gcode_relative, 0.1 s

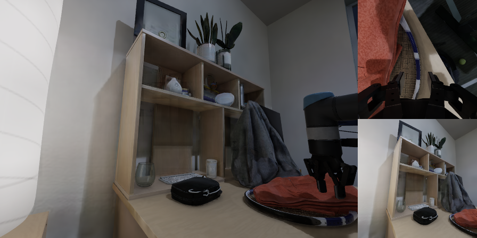R 487 -162 105, -3 -8 -100, -66 75 -4, 39. Camera 581 506 239, 60 -79 15, -80 -60 3

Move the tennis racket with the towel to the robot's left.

G91 G1 X-1.4 Y-1.2 Z-4.7 A0.7 B-0.1 C0.9 S39.4
